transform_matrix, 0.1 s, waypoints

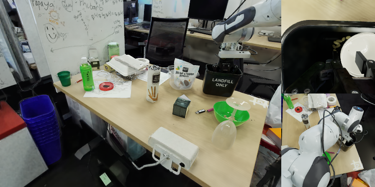R 598 -407 101, -18 9 -98, 79 61 -9, 36. Camera 258 521 527, 65 -55 -53, -63 -77 2
matrix: -0.589 0.788 -0.179 0.598 0.788 0.609 0.088 -0.407 0.178 -0.089 -0.980 0.101; gripper: 0.036

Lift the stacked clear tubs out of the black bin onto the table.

matrix: -0.577 0.791 -0.204 0.595 0.801 0.596 0.048 -0.413 0.159 -0.136 -0.978 0.087
